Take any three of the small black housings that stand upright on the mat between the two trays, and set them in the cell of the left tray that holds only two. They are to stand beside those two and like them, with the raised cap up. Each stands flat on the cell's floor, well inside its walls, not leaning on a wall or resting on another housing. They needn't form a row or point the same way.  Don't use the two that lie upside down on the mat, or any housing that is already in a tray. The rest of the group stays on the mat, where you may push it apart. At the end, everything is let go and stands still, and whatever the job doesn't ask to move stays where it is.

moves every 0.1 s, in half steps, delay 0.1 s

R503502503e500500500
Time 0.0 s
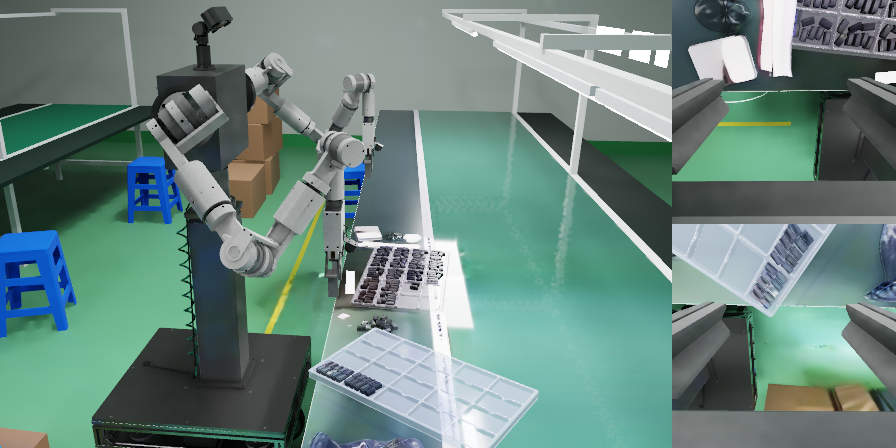C520 R501665580501600501490501400075e460631547 L532660813502600499489499401076e496630845

R507510511503496499500e497502501 L498502506
R516518520503490497500e493506502 L498502506
R526524530506484496500e493506502
R530532542509480493500e489508501
R533540552510478491500e487512502
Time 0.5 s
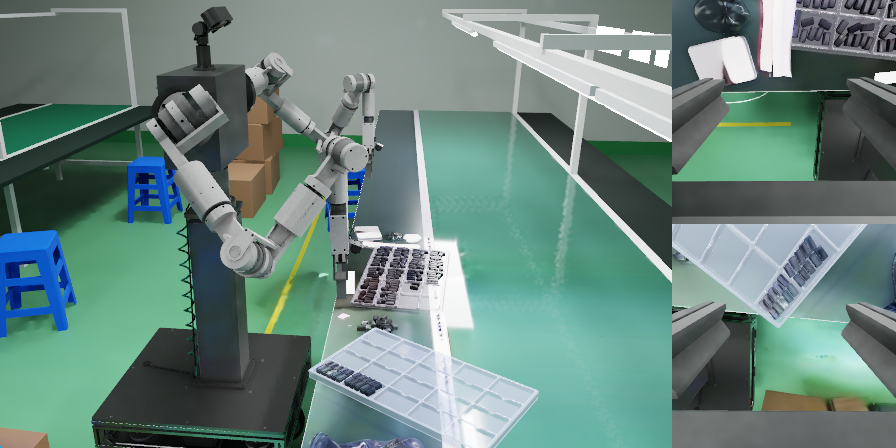C520 R507669587507600506501506400075e459632547 L532660813502600499489499401076e496630845

R537546559510476491500e486512504
R539550566510474489500e486512504
R540554575513472486500e480514502
R538558581513470486500e478516503
R533560583514470484500e480516504
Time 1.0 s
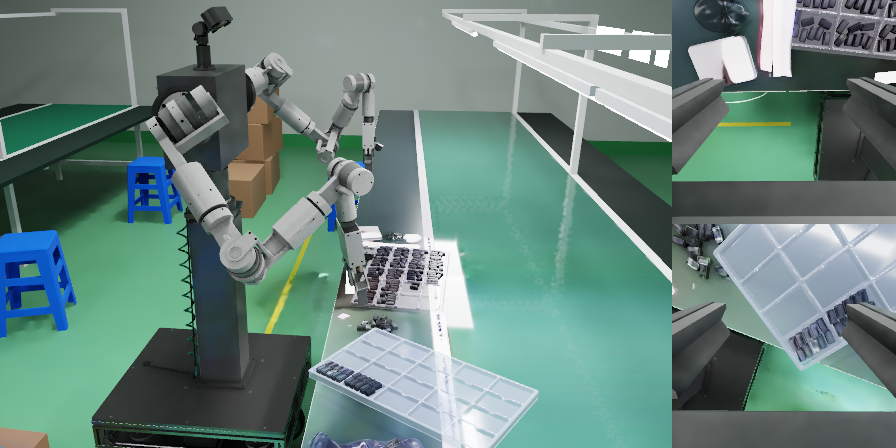C520 R518682605516597520529515405075e454635547 L532660813502600499489499401076e496630845

R529558586515470482500e477516500
R526560585513470481500e478514501
R524558584513472481500e478514503
R518556582513474479500e476514502
R513554579513476479500e474514502
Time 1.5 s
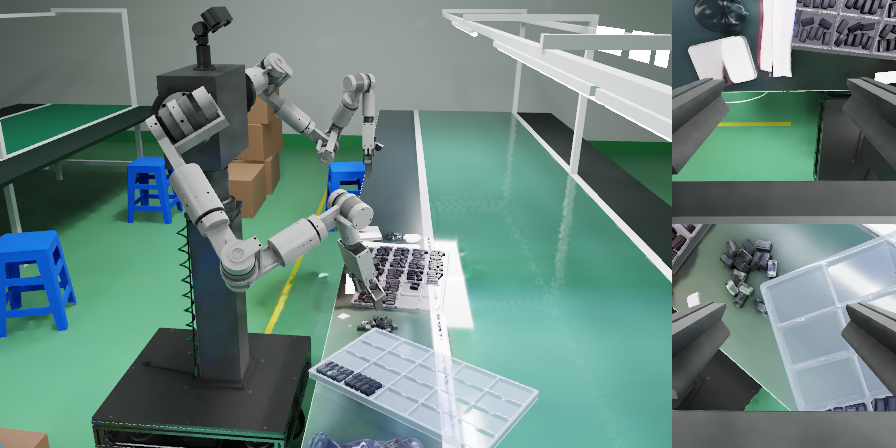C520 R525697628526589538557517420075e448639548 L532660813502600499489499401076e496630845

R507552572512478479500e474512502
R504546567510480478500e477512500
R501542559510482478500e478510501
R499538551507484479500e479508499
R495536545507486481500e482508502
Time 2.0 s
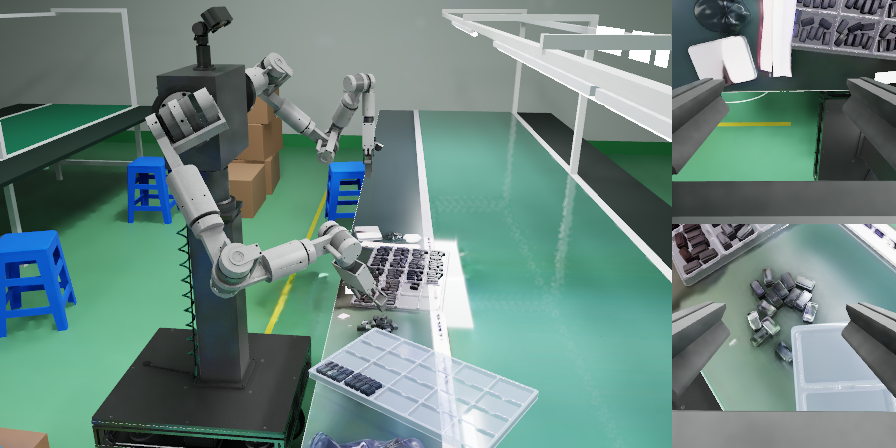C520 R527708646536578551574510434075e442642548 L532660813502600499489499401076e496630845

R495530539506488483500e482508502
R494526530503490484500e485506501
R494522523503492486500e487504500
R493518519502494488500e489504501
R494514513503496492500e492502499
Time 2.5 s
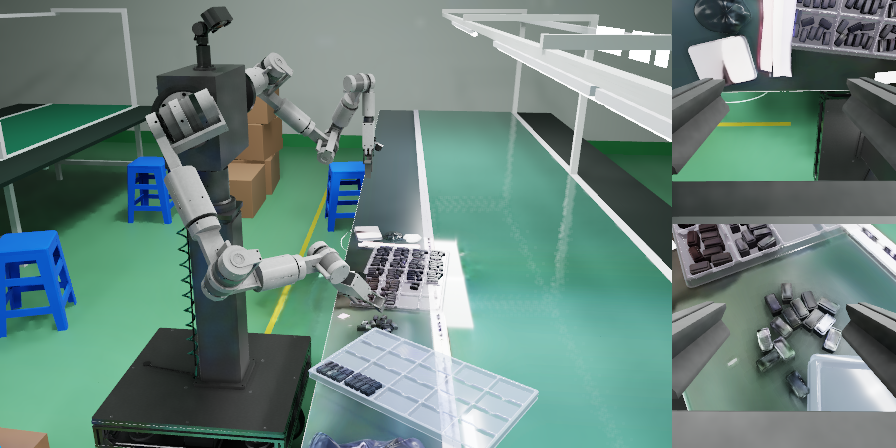C520 R526713653541571557580501441075e439644548 L532660813502600499489499401076e496630845

R496508507e496502501
R499504502e499500502
R500504500
R499504497
R498504499
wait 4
R508504507498500499460
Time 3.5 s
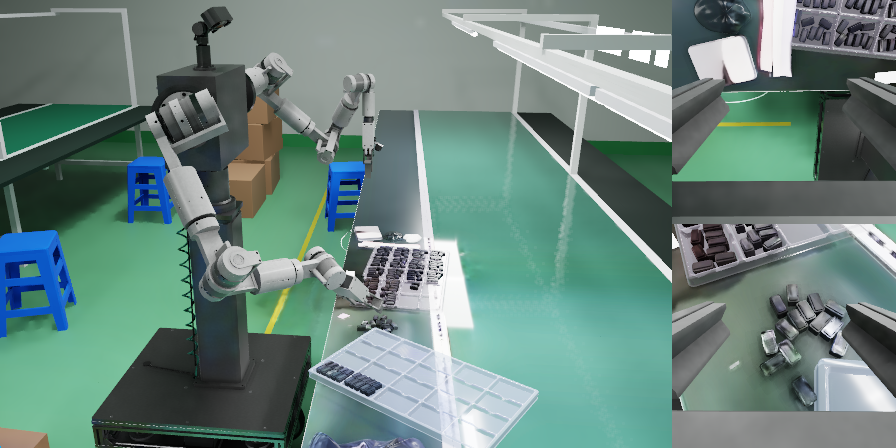C520 R526714655542569559581500442075e438644549 L532660813502600499489499401076e496630845

R516510516500500500460
R516510520500498500460
R516510520500498500479
R518510521
R516510522
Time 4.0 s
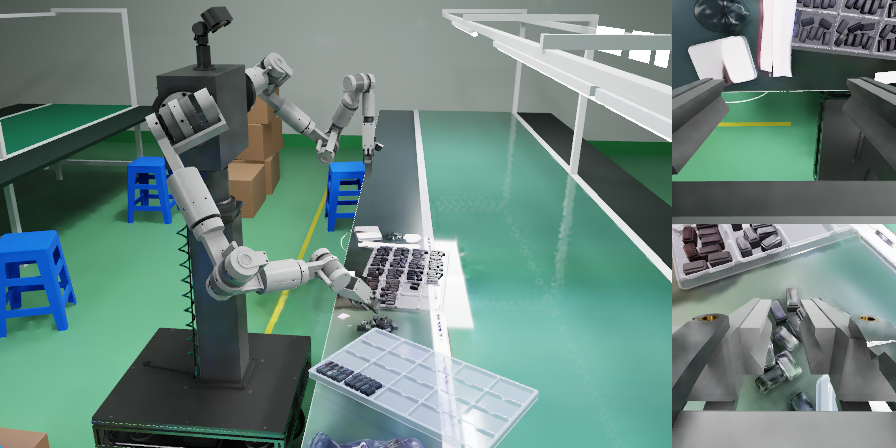C520 R529718659541570558582500442022e441646553 L532660813502600499489499401076e496630845

R514508520
R515508518
R515508518
R513508517
R512508515
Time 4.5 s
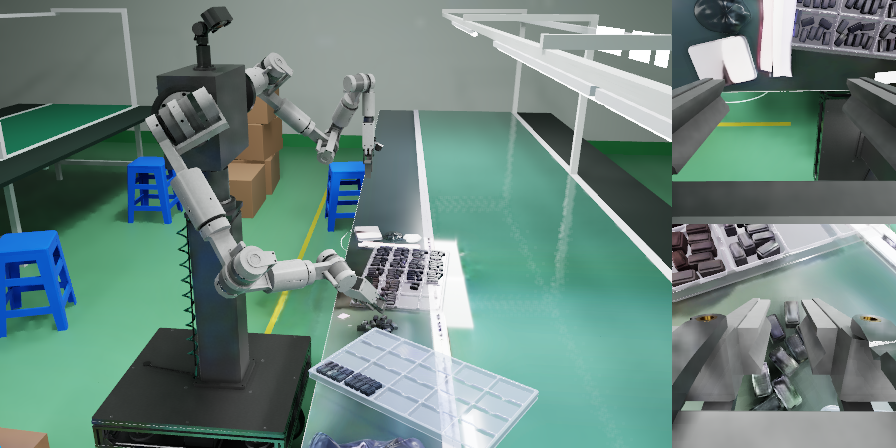C520 R533720663541570559582500442022e445647558 L532660813502600499489499401076e496630845

R513508513
R511506512
R509504511500498500500
R507506511
R507504511
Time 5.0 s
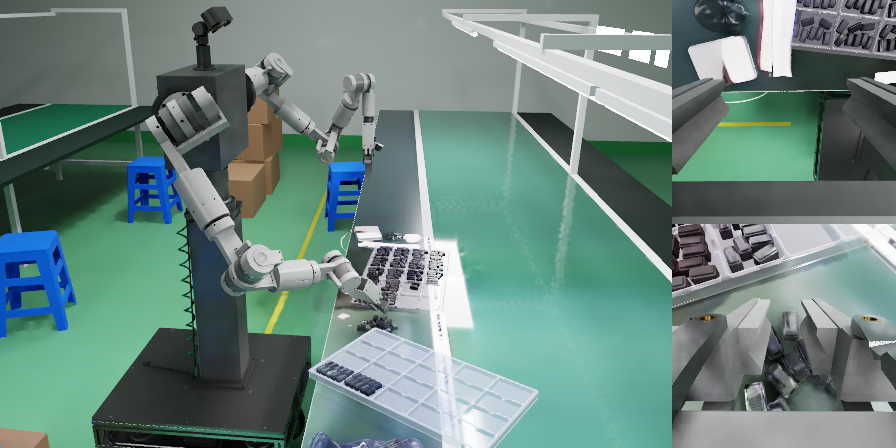C520 R535722666541570559582500443022e447647561 L532660813502600499489499401076e496630845

R507504509
R506504506
R504504506
R502502505
R503502503
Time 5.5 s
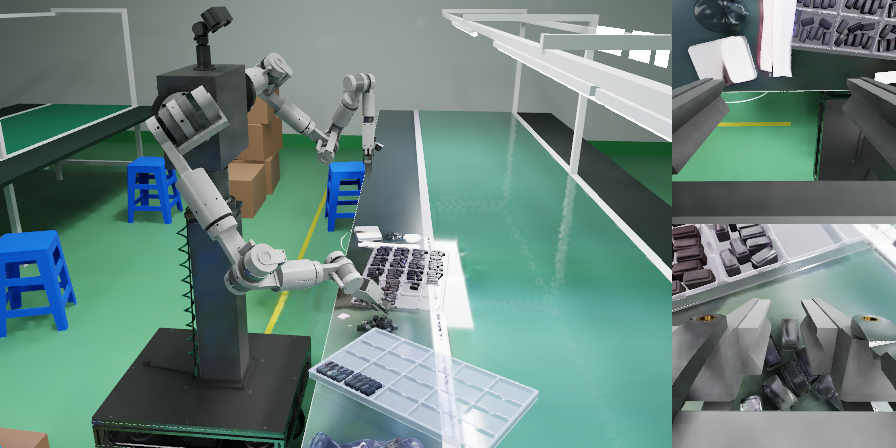C520 R537723668541570559582500443022e449648563 L532660813502600499489499401076e496630845

R503504503
R501506503
R501506503
R501504503
R501504503
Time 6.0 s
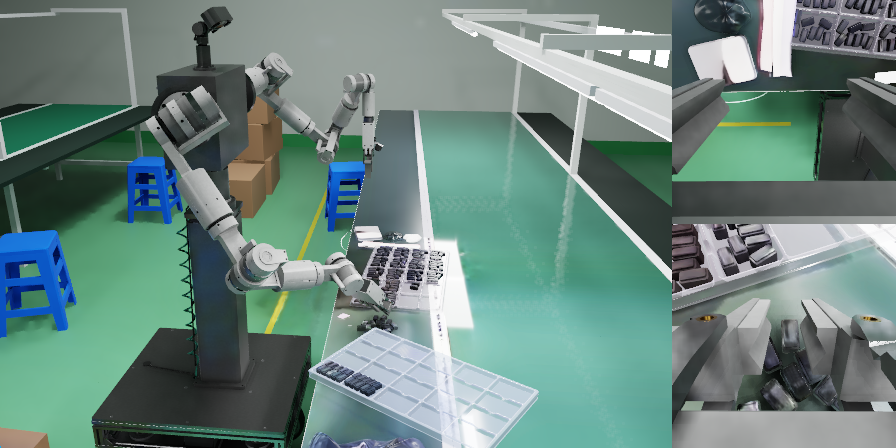C520 R537724669541570559582500443022e449648564 L532660813502600499489499401076e496630845

R501504503
R501504503
R501504503
R501504503
R502504501
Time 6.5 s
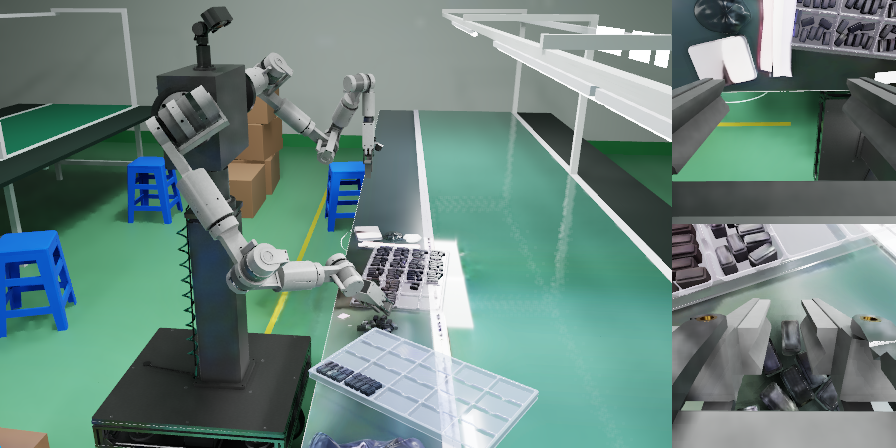C520 R538725669541570559582500443022e449648565 L532660813502600499489499401076e496630845

R502504501
R501504503
R503504503
hold
hold
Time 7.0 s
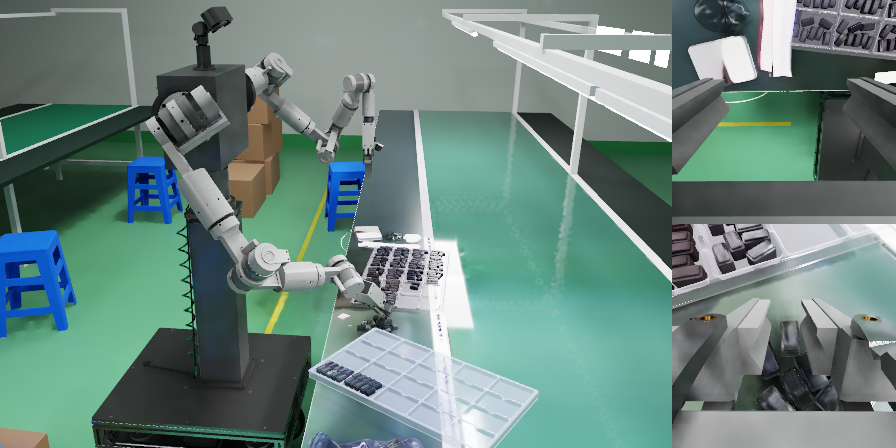C520 R538726670541570559582500443022e450648566 L532660813502600499489499401076e496630845

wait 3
R504502501500494500500
R506504502500488500500
R506506502502492501500
R504510499
R501510498
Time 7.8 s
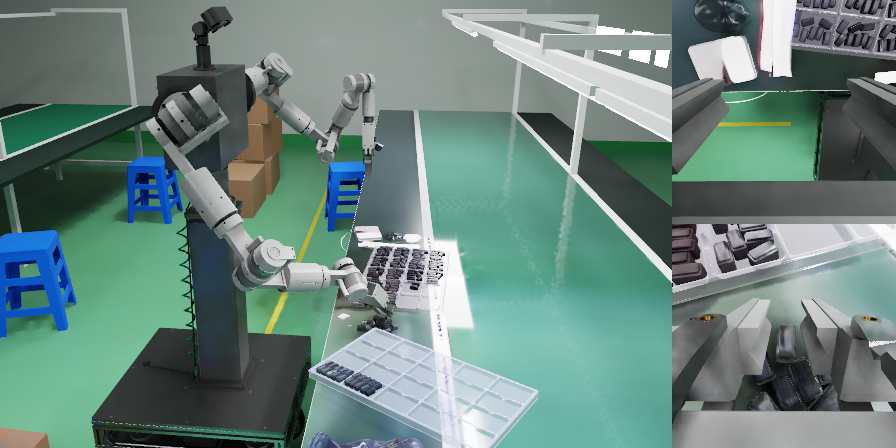C520 R540727670537569561585500448022e453647566 L532660813502600499489499401076e496630845

R500508500
R500506500
R499504502
R500502500500500500495
R500500500500500500495
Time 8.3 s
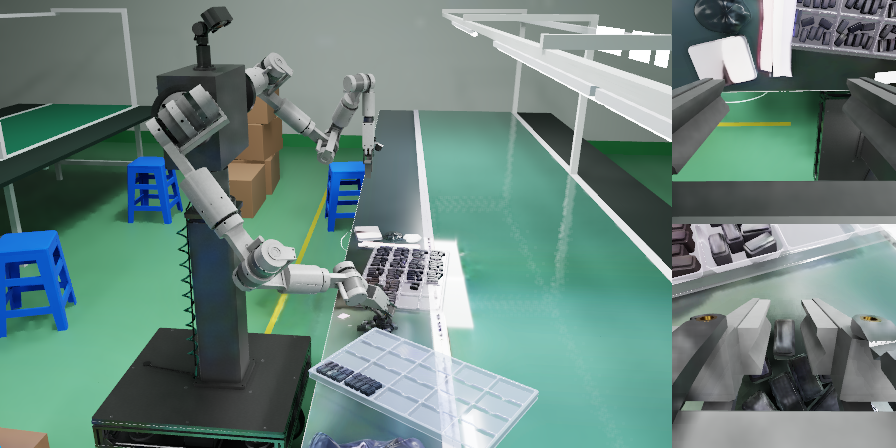C520 R540729670537569562585500448022e453647567 L532660813502600499489499401076e496630845

R500500500500502500495
R500500500500502500495
R500500500498500499495
R500500500500500500495
R498500499500500500495
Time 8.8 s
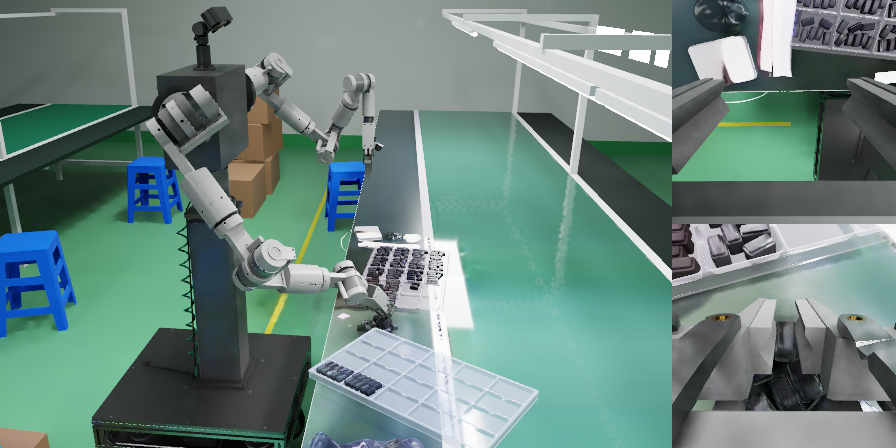C520 R540728670538569561585500448013e453647567 L532660813502600499489499401076e496630845

R500500500500500500495
R500500500500500500495
R500488500500500500508
R500476500
R500476500
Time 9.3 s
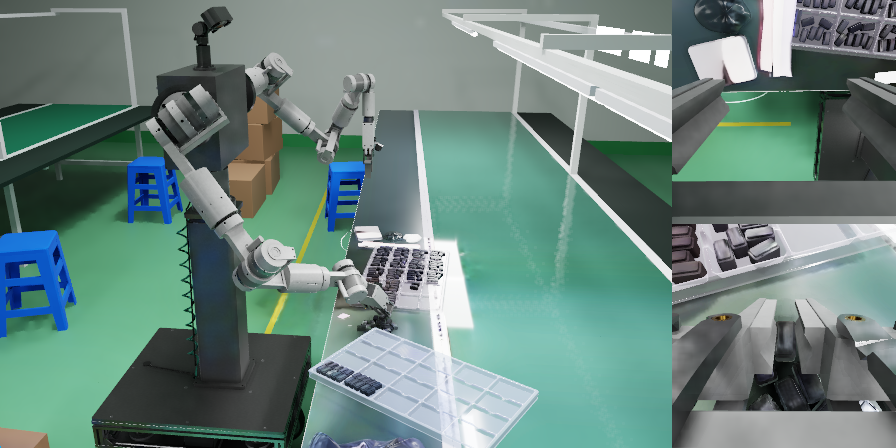C520 R539727671537569562585501448013e452648567 L532660813502600499489499401076e496630845

R503478503500512500500
R504476506500526500500
R502480507499520497500
R502486511499520497500
R507484517498526499500
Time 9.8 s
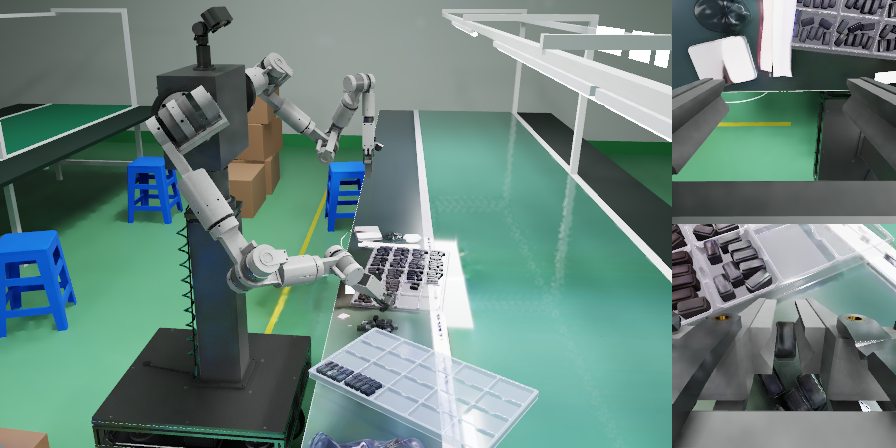C520 R541720672548569554574501433013e448650569 L532660813502600499489499401076e496630845

R504486520498522499500
R501492511498510499500
R499498504
hold
hold
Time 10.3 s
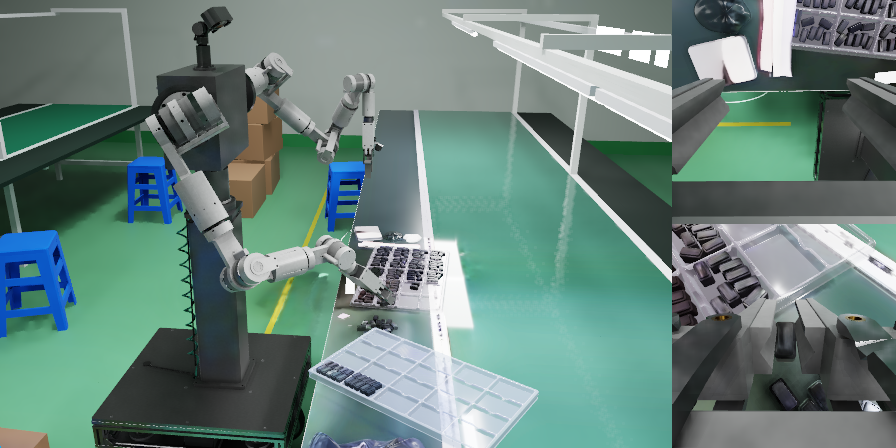C520 R541718675553570548567500426013e444653578 L532660813502600499489499401076e496630845

hold
R506502519e510500514
R526504566502500501500e537496551
R544498617e567488593
R550488644e577478615
R543482633501496498500e568470608
R528482590e545476573
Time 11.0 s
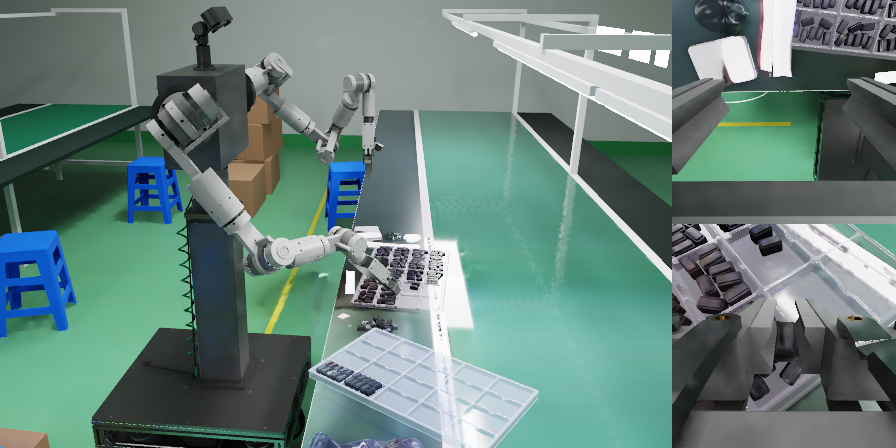C520 R550718701552570549568501426013e456651595 L532660813502600499489499401076e496630845

R511490536e517488531
R501498509
hold
hold
hold
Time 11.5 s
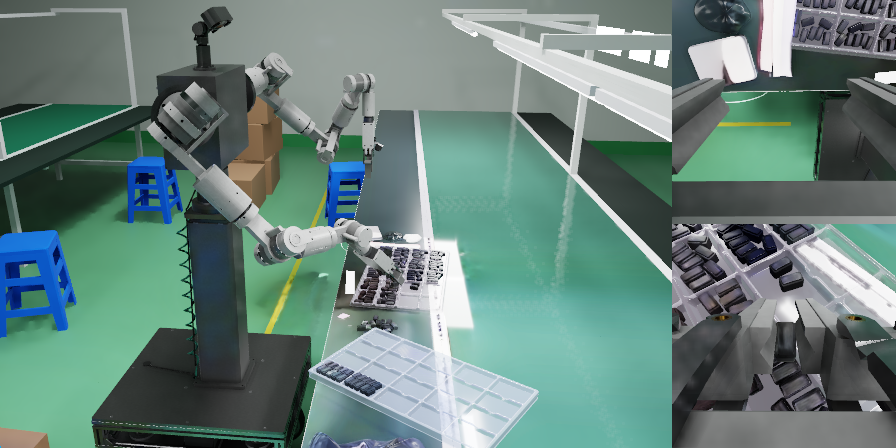C520 R552717706552569550568501427013e461647604 L532660813502600499489499401076e496630845

hold
R506504506e506496508
R519512524e520486528
R536520538500498500500e534474550
R549516542e539466560
R548512531e534466556
R533504520e520476539
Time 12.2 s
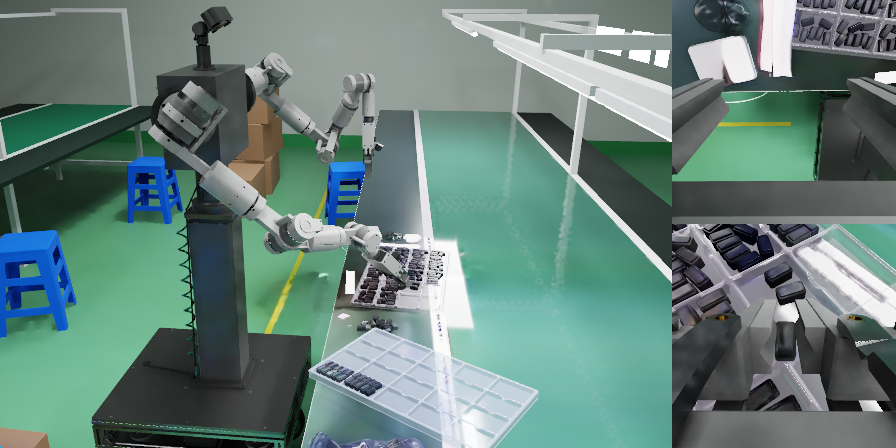C520 R561722713552570549569500427013e466643612 L532660813502600499489499401076e496630845

R514500509e509490516
R503498503
hold
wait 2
R502508501
R506516502
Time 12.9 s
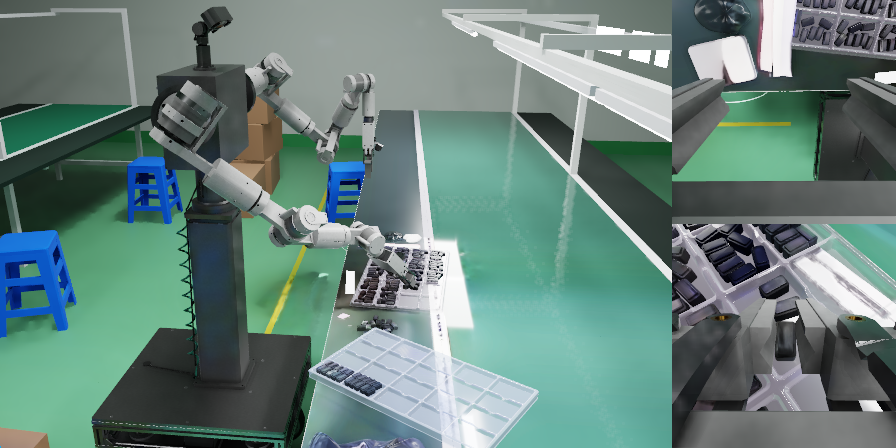C520 R563723714552570550569501427013e468641616 L532660813502600499489499401076e496630845

R503516503
R499510502
R498508499
R500506500
R500504500
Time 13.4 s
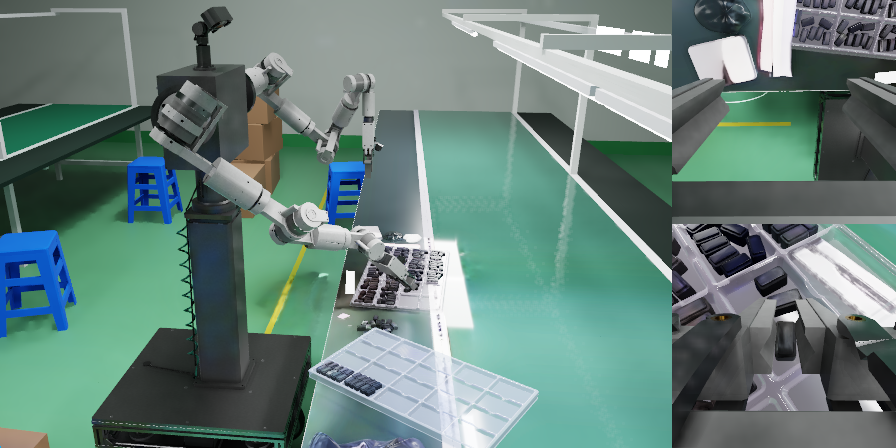C520 R564726714552570550569501427013e469640618 L532660813502600499489499401076e496630845

R499502502
R499502502498502499514
R500500500498502499510
R500500500500500500507
hold
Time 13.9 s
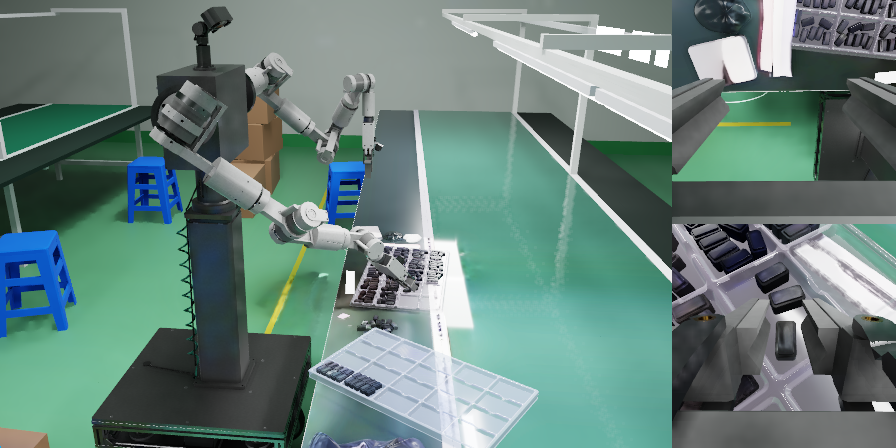C520 R563726714552570549568500427023e468640619 L532660813502600499489499401076e496630845

hold
hold
R500488500
R500476500
R503476499
